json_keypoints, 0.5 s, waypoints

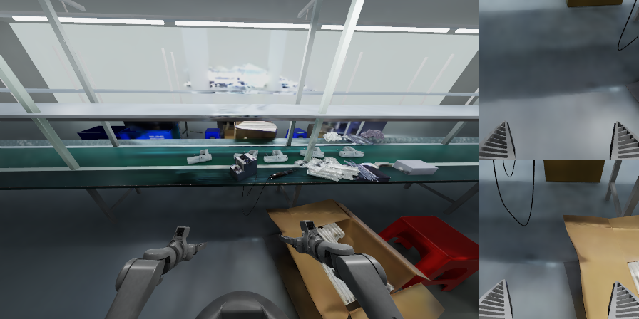R 456 -266 -54, 65 8 -76, 10 -99 -2, 119. L 435 258 -86, 60 -6 -80, -9 -100 1, 119. Base. Camera 44 25 665, 86 -1 -51, -1 -100 1
{"right": {"points": [377.9, -276.5, 36.6, 448.4, -197.1, -52.8, 462.8, -335.5, -56.0]}, "left": {"points": [362.6, 265.9, 9.5, 428.6, 189.0, -85.1, 440.9, 327.4, -87.0]}, "base": [0.0, 0.0, 0.000]}

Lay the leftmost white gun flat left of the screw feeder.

{"right": {"points": [377.7, -324.4, 154.3, 452.2, -234.1, 79.8, 483.3, -369.7, 76.6]}, "left": {"points": [368.4, 312.3, 120.0, 440.0, 224.7, 39.8, 467.9, 360.8, 36.6]}}
